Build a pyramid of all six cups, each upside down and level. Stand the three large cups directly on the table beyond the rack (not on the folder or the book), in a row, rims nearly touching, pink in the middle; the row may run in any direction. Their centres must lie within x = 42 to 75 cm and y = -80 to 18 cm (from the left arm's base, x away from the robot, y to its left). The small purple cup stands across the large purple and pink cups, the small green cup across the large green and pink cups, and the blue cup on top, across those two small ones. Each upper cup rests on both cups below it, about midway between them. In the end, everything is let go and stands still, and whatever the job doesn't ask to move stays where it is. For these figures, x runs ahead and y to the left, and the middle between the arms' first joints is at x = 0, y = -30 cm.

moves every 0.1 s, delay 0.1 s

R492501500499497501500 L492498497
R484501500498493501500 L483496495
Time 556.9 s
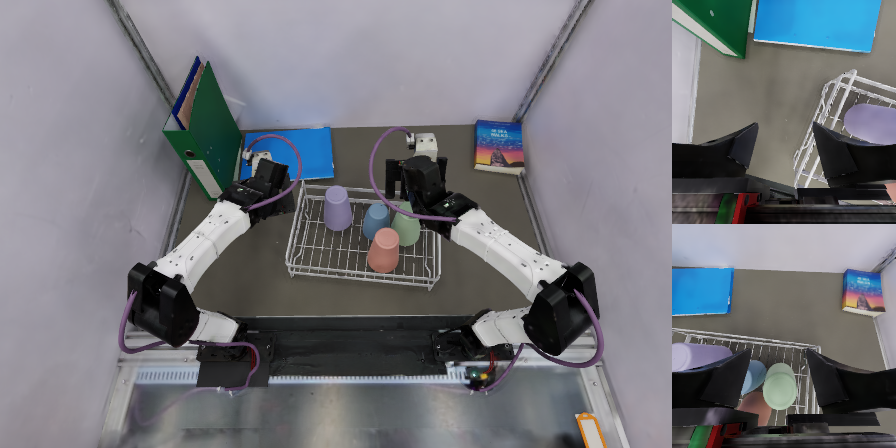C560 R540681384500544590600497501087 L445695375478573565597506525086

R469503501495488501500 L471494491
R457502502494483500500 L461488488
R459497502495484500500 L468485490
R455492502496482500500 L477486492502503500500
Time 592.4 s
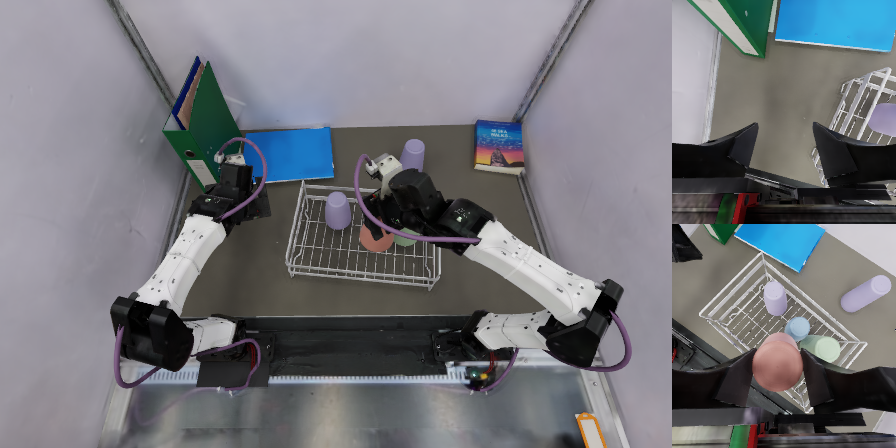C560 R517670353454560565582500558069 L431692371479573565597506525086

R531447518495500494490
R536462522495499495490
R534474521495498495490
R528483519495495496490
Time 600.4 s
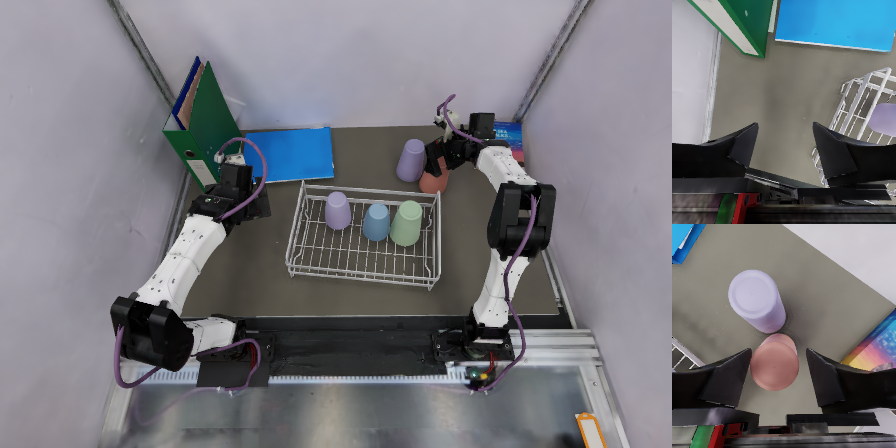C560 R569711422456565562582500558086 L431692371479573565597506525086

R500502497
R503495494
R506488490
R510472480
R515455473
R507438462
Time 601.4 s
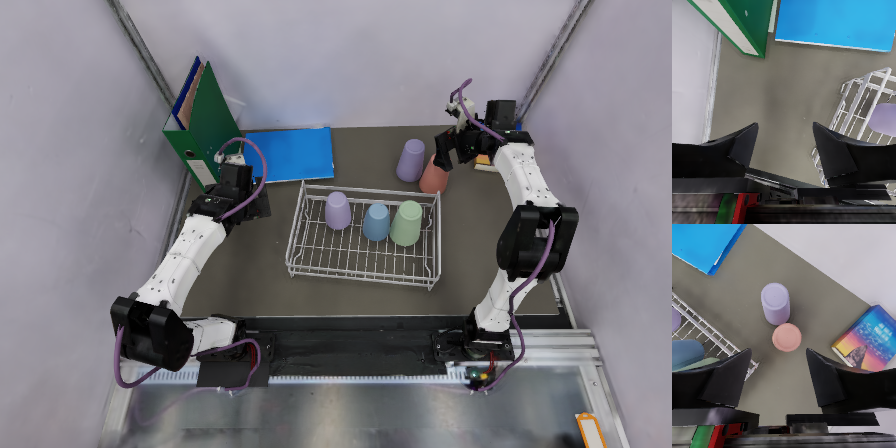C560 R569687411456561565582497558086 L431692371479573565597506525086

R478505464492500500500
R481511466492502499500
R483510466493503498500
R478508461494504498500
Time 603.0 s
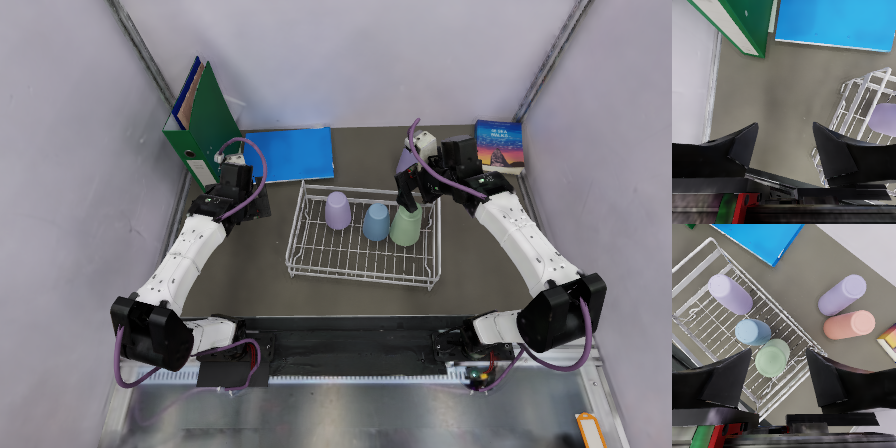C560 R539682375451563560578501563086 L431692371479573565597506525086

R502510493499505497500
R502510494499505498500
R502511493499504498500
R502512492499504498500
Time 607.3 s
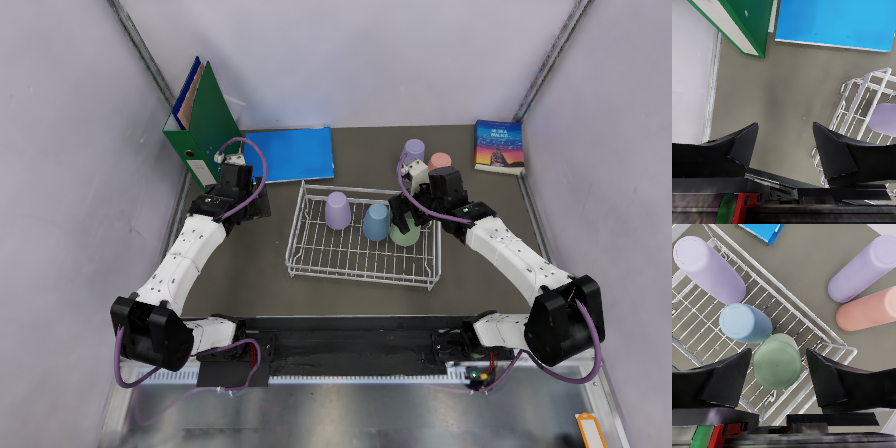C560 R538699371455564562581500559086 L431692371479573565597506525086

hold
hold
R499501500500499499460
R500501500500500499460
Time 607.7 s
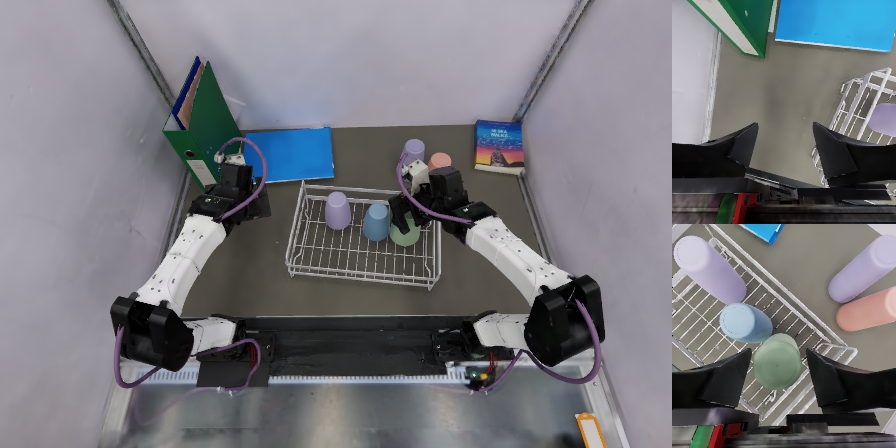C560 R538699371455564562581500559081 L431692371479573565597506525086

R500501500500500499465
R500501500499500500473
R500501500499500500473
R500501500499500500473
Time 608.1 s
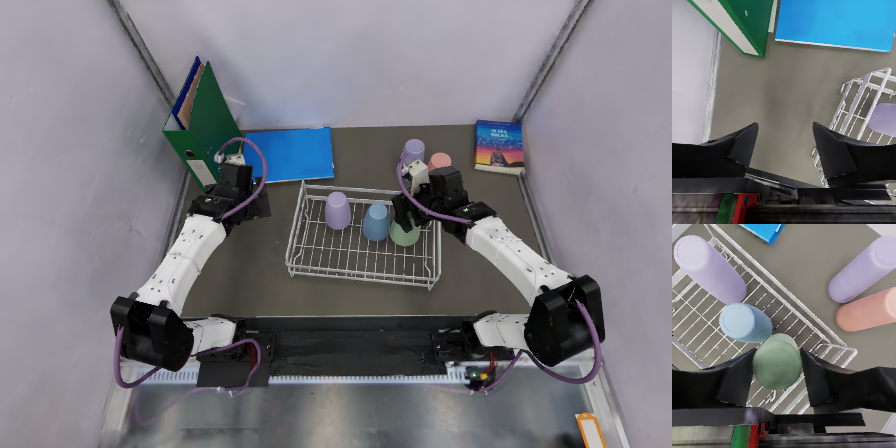C560 R538699371455564562580500559068 L431692371479573565597506525086

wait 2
R500496500
R500491500
R500482500
R500474500
R500460500
R499450501
R499440500
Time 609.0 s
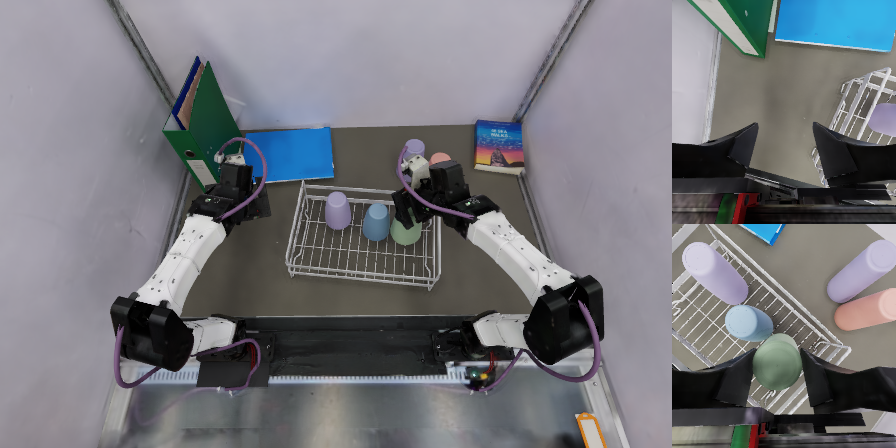C560 R538694371455566561580500559068 L431692371479573565597506525086

R500435499
R503431497
R507429496
R519434499
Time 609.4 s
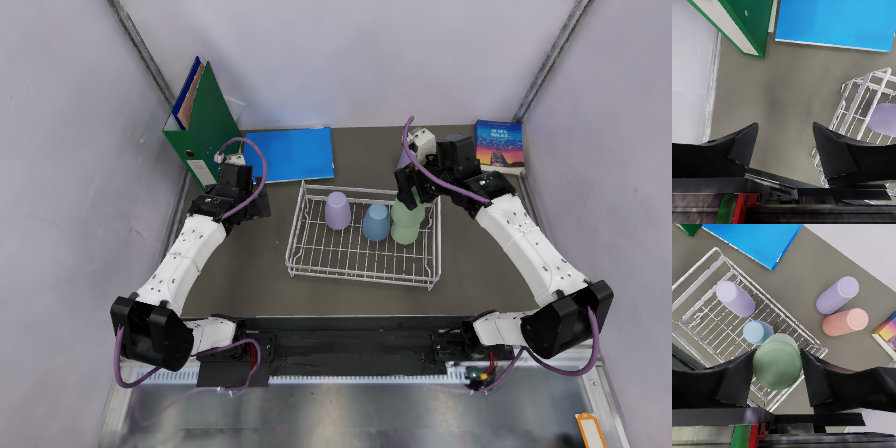C560 R538673374454563563580499559068 L431692371479573565597506525086

R531440501497500499490
R541461504496500498490
R543478504496499498490
R540490502496497499490
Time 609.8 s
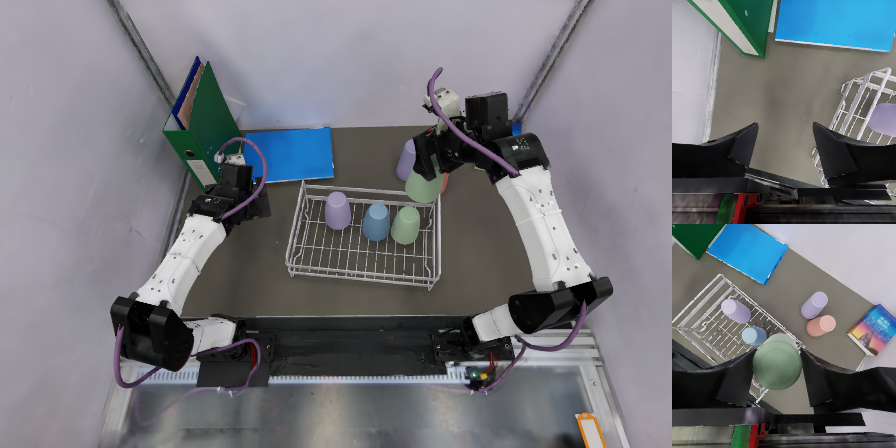C560 R547655379457562565583499556068 L431692371479573565597506525086

R524494498497496499490
R522496502499495500490
R523498505501495501490
R530500511502495502490
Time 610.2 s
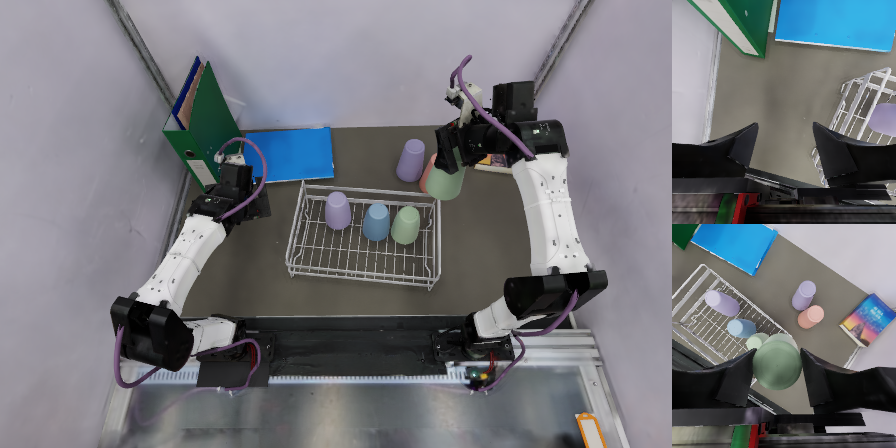C560 R558656381458566562583500556068 L431692371479573565597506525086

R525498510503497501490
R520501510503496501490
R518503511504495501490
R523508514504495502490
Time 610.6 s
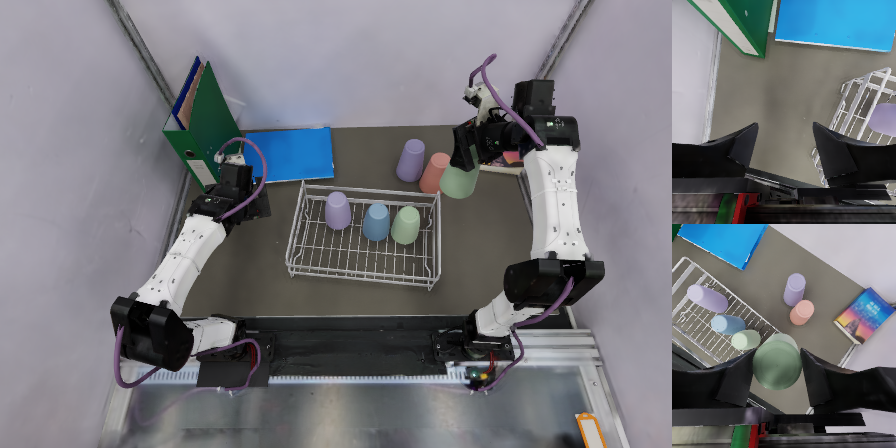C560 R568660385458567561583502556068 L431692371479573565597506525086

R520506513504497501490
R518513515504497501490
R515518515504496501490
R518523518504496501490
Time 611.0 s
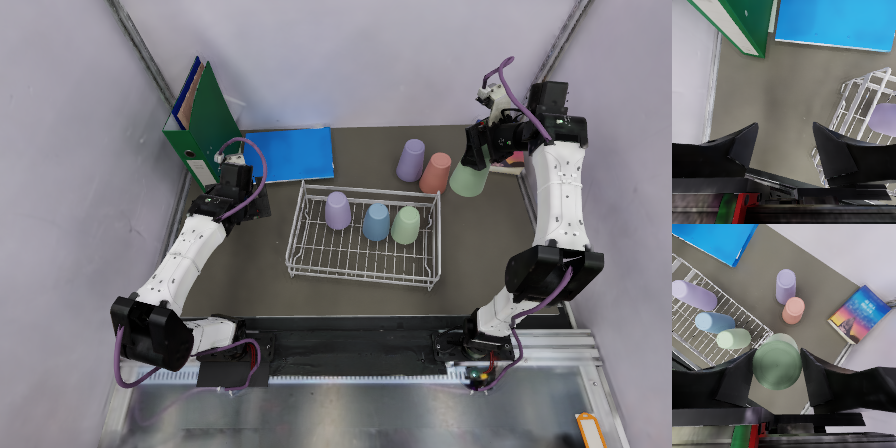C560 R576665389458567561583501556068 L431692371479573565597506525086

R515517516503497501490
R514519518504497501490
R510521518504497501490
R512527519505497501490
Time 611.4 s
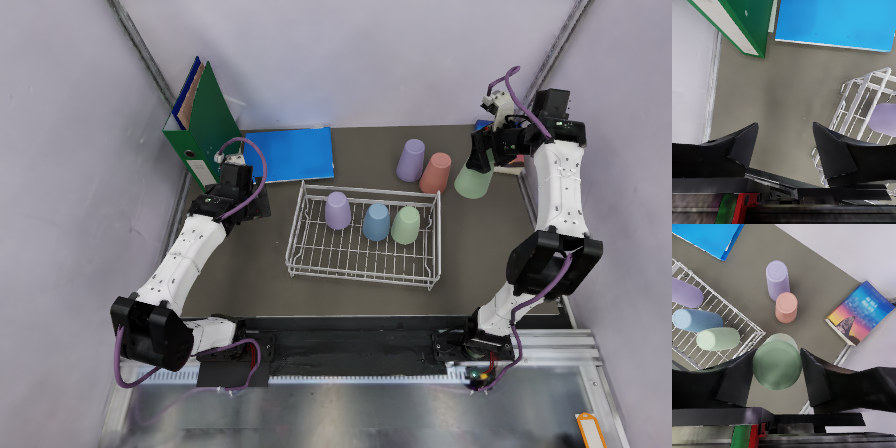C560 R583673394457567561583502556068 L431692371479573565597506525086

R509520515504498501490
R509523516504498501490
R506523518505498501490
R506530520505497501490
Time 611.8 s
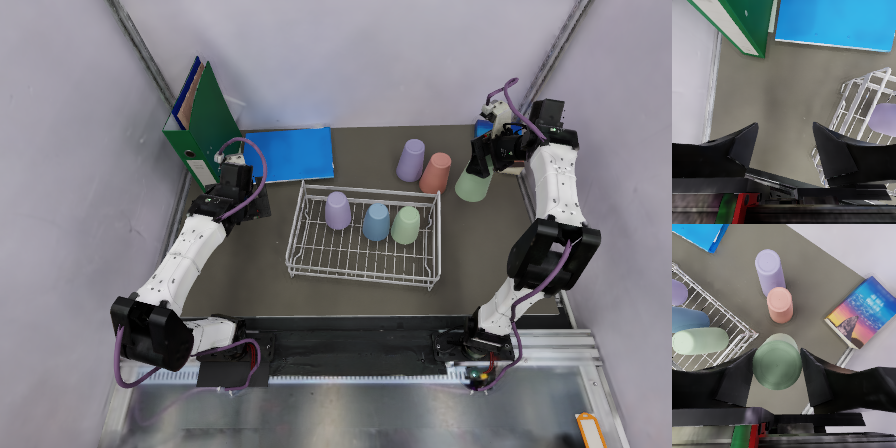C560 R586683397457567560582502557068 L431692371479573565597506525086

R504524516504498502490
R502525516504498501490
R499524516505498501490
R498525517505498501490
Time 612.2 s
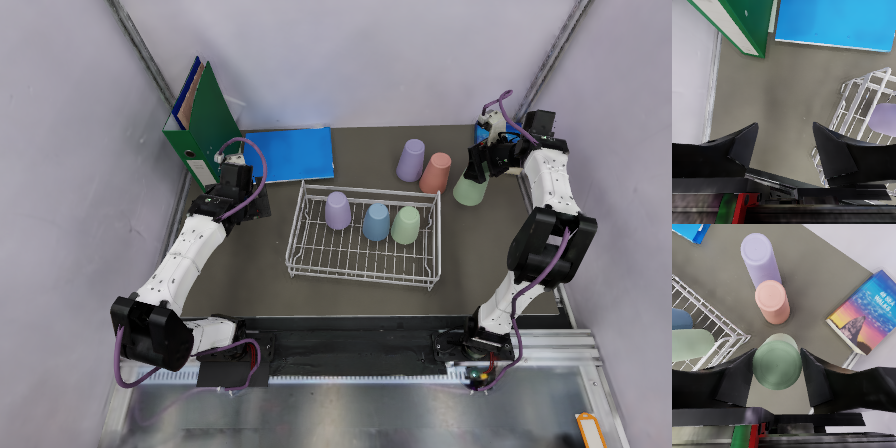C560 R588694401456567560582503557068 L431692371479573565597506525086

R497519514504498501490
R496516512504499501490
R495511510505499501490
R494510510505499501490
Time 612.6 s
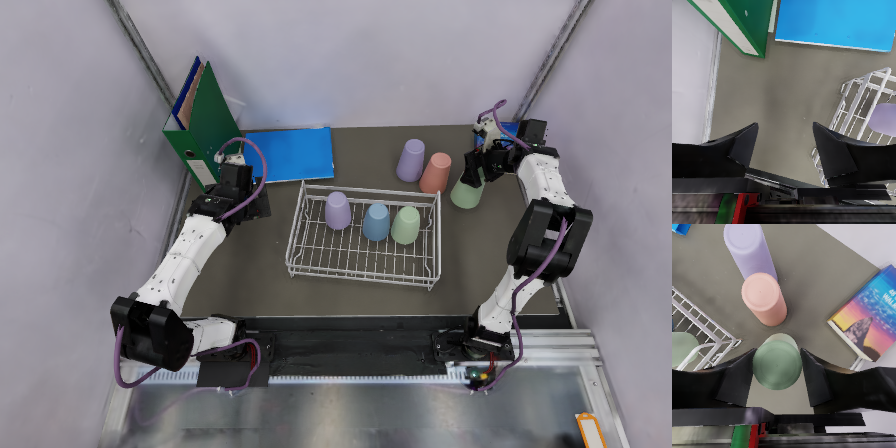C560 R589703404457567560582502557068 L431692371479573565597506525086

R493509509503499502490
R492508508503499502490
R491507507502499502490
R489506505
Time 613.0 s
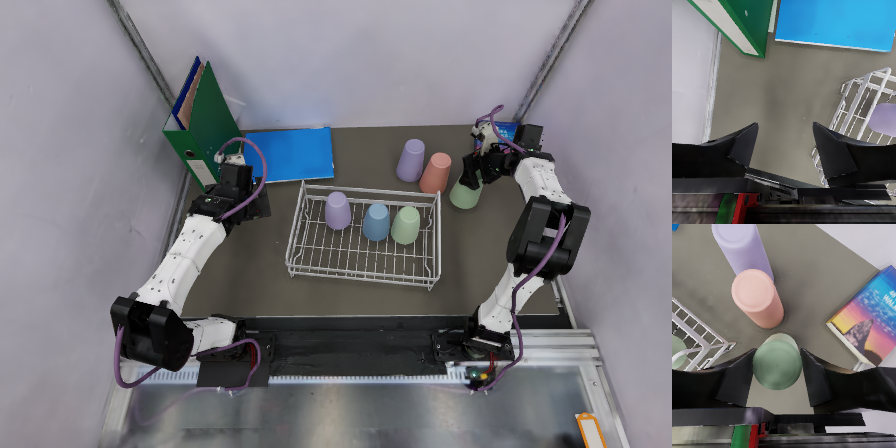C560 R589707406457566562582500557068 L431692371479573565597506525086

R489505505
R488505504
R488506503
R490504503
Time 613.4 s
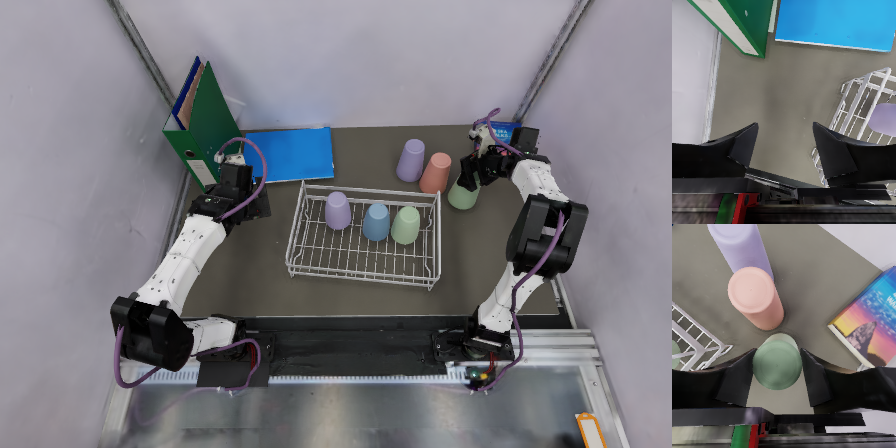C560 R589709407457565562582499558068 L431692371479573565597506525086

R491501502
R492499502
R492498501
R492498501
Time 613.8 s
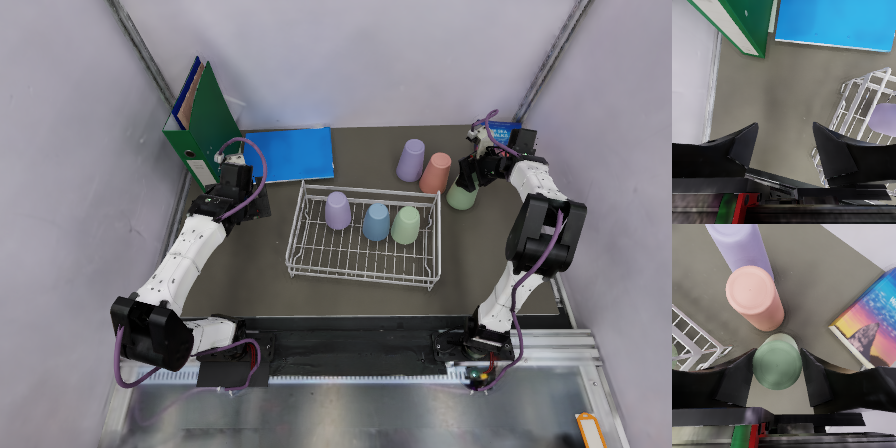C560 R588710407457565562582499558068 L431692371479573565597506525086

R492498500
R492498500
R494498500
R497498500
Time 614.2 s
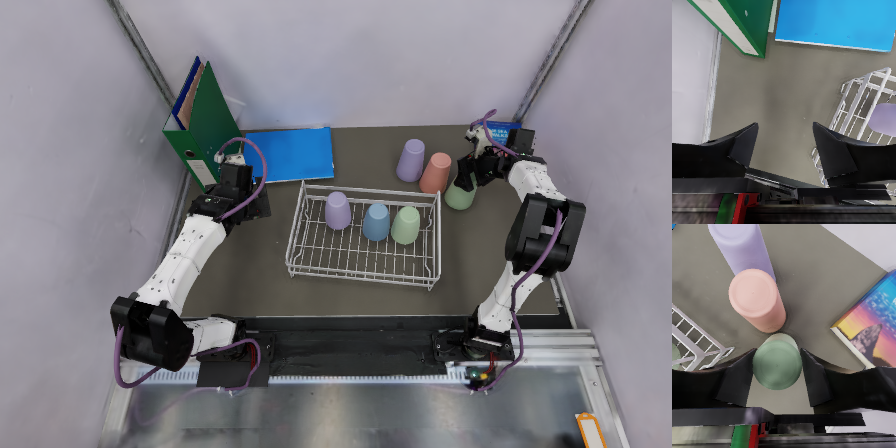C560 R587711407456565562582501558068 L431692371479573565597506525086

R499497500
R500498500
R500498500
R500498500
R500498500
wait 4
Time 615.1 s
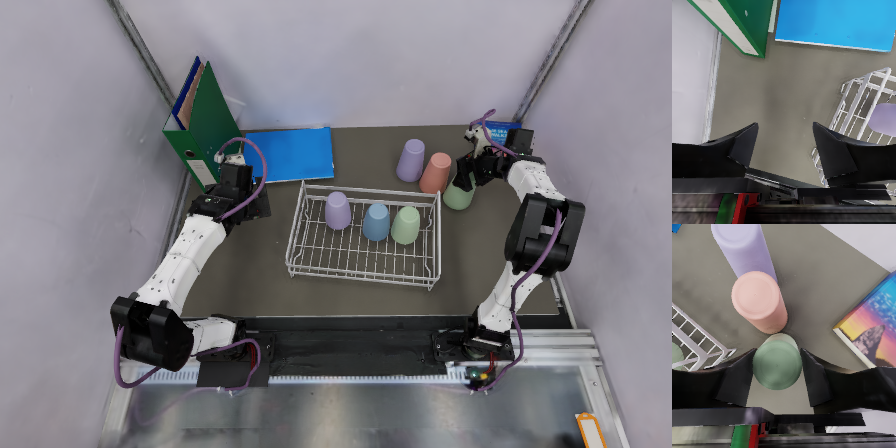C560 R586710407455564562582502558068 L431692371479573565597506525086

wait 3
R501499500501500500519
R501499500501500499519
R501499500501500499518
hold
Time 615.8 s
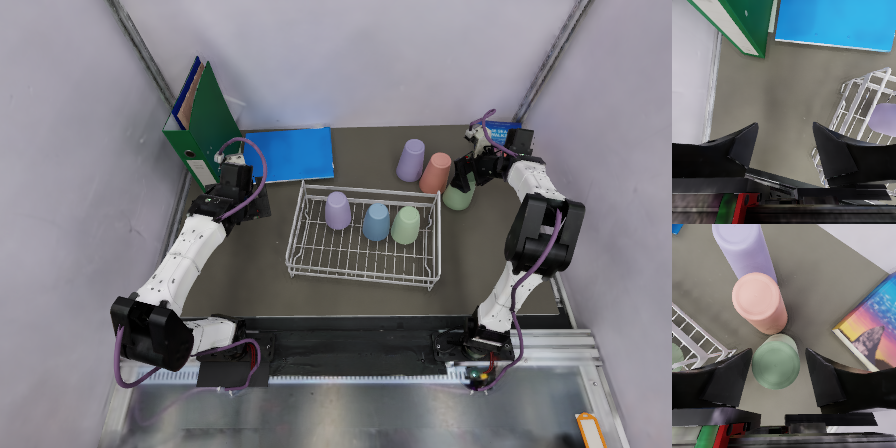C560 R586710408455564562582501558085 L431692371479573565597506525086

hold
hold
hold
R502491497
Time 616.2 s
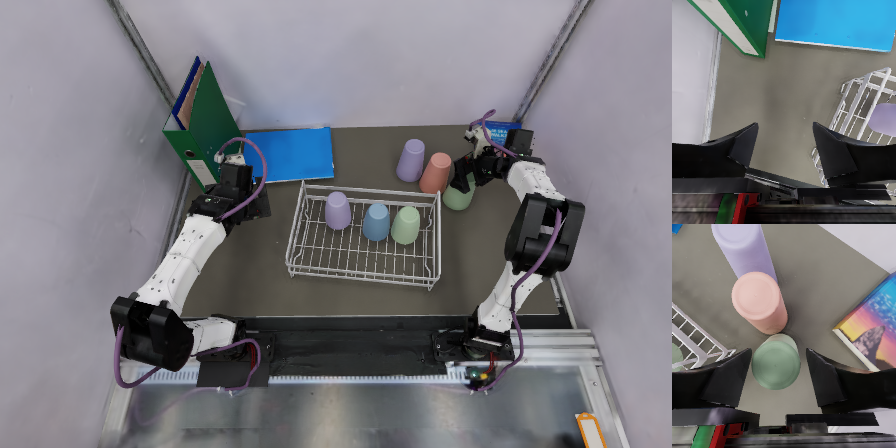C560 R586711407455564562582501558086 L431692371479573565597506525086

R504482495
R505466490
R505452486
R491441485500499500500
R477436484
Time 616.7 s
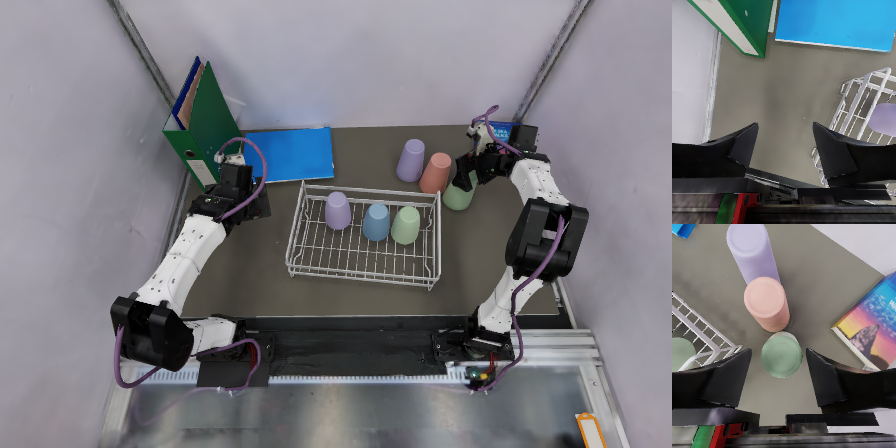C560 R586703405455564562582501558086 L431692371479573565597506525086

R464451483500499501500
R455468483
R453482486497500502500
R471495491495503501500
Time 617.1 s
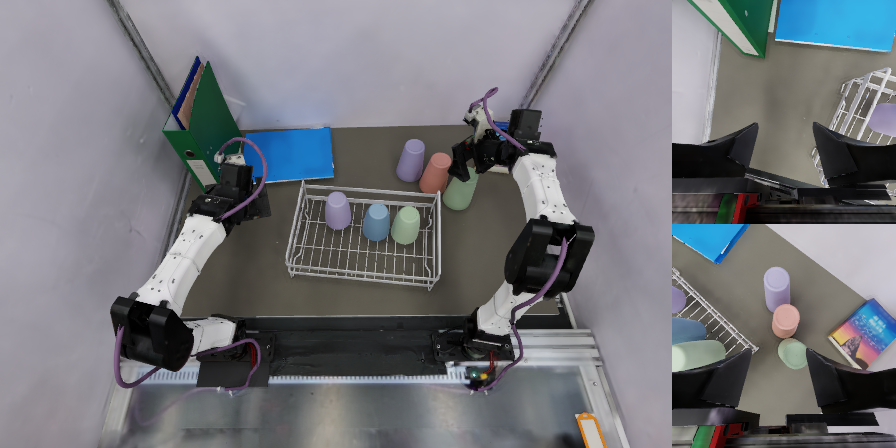C560 R575686402452560564579497561086 L431692371479573565597506525086

R474502491494504501500
R472505493495505500500
R463503491496504500500
R471500495498504500500
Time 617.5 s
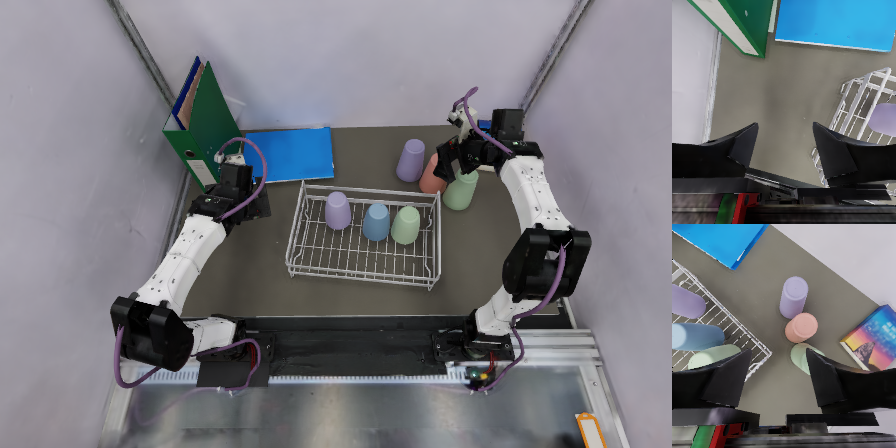C560 R564685399450561561578500563086 L431692371479573565597506525086

R472496498500505500500
R473498500501506499500
R464501498500505499500
R471501499500504499500
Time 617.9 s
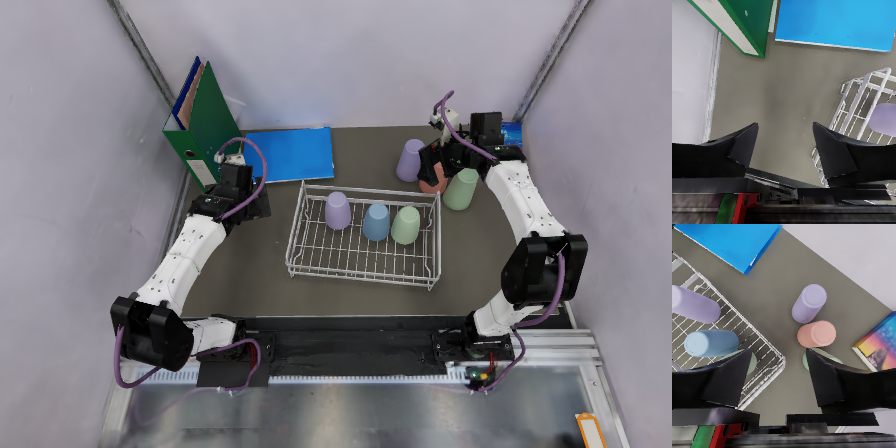C560 R553684396450561561577501563086 L431692371479573565597506525086

R473500501501505500500
R473500501502507500500
R464501499502506500500
R470499500502505500500
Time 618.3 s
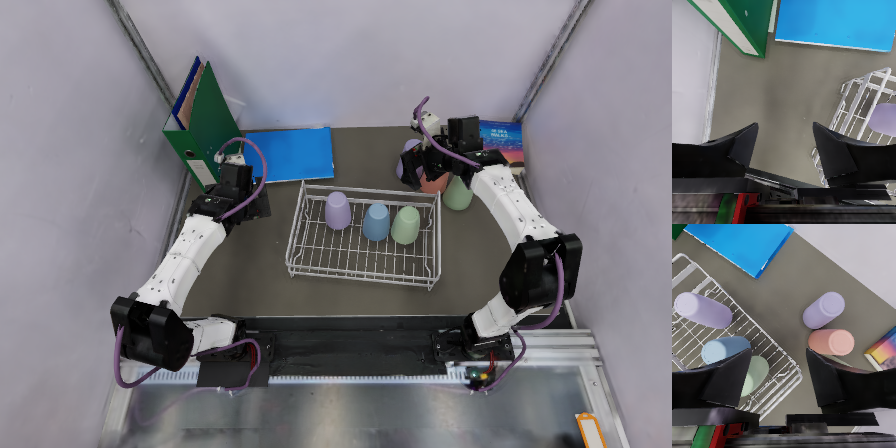C560 R542685394449562560577501564086 L431692371479573565597506525086

R472498502502505500500
R473500503502507500500
R464502501502506500500
R470503501501505500500
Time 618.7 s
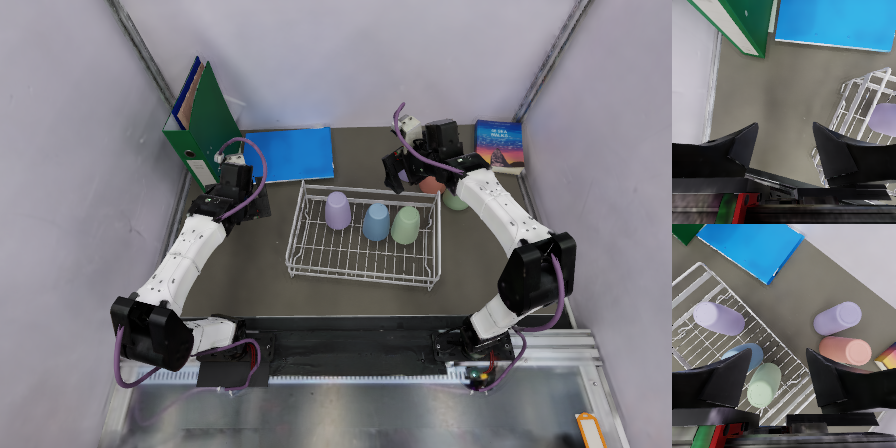C560 R531685392448561561576500565086 L431692371479573565597506525086

R471506502501505500500
R472509504501507500500
R463512503501506499500
R469513503500505499500
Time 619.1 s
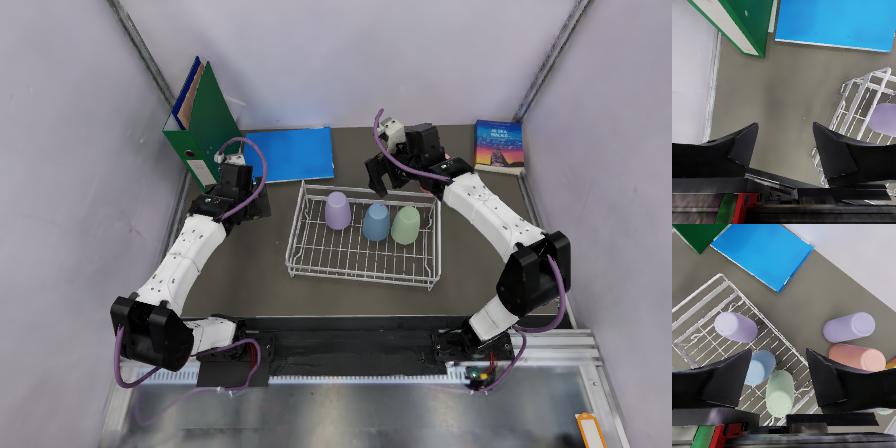C560 R521683389447558562576500565086 L431692371479573565597506525086

R469516504499505499500
R469515506500507499500
R461512504501506500500
R467509505501505500500
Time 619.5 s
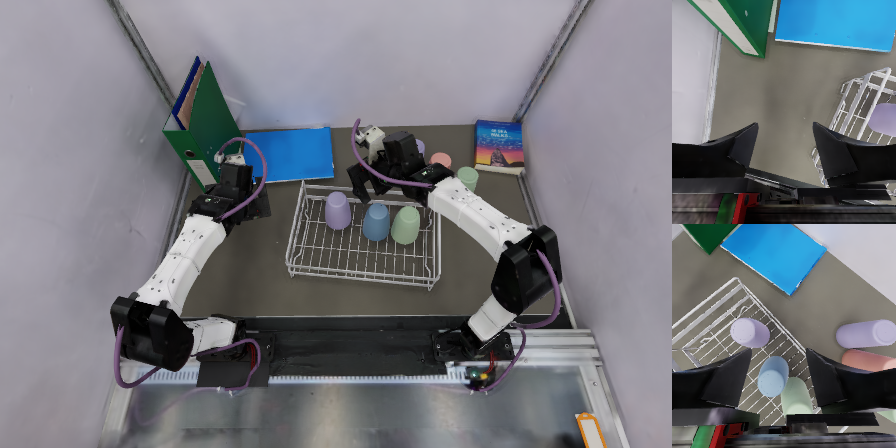C560 R510687386446559560575500566086 L431692371479573565597506525086

R470505507502506500500
R475500511503507501500
R472497511504507502500
R471498509504506502500
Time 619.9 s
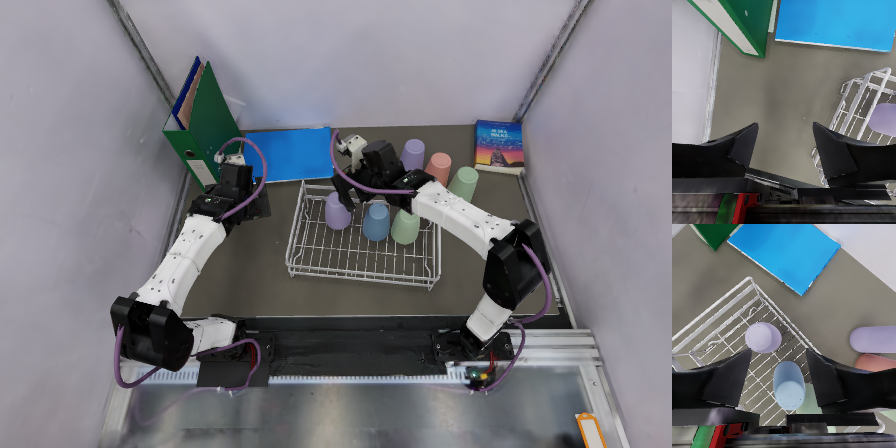C560 R501690383447560559574500567086 L431692371479573565597506525086

R477498510503506501500
R482498512503506501500
R484497512503506501500
R486498512503506501500
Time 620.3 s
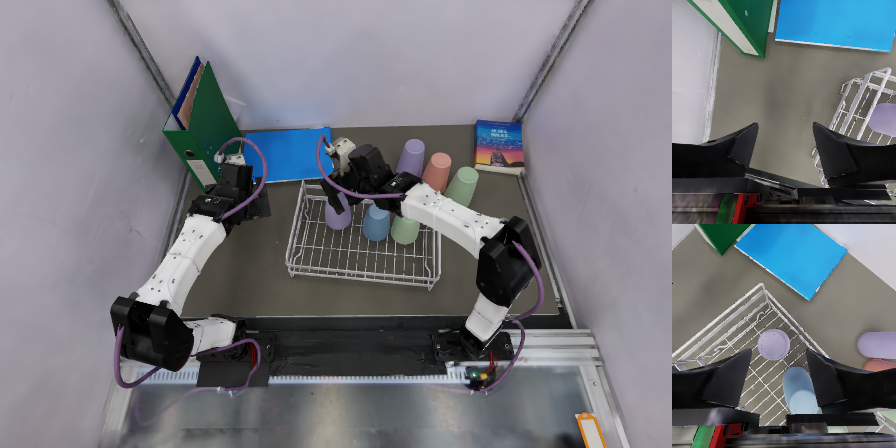C560 R495691382446560560575500567086 L431692371479573565597506525086

R485498511503505501500
R484499510503505501500
R484499510502505501500
R486498510502505501500
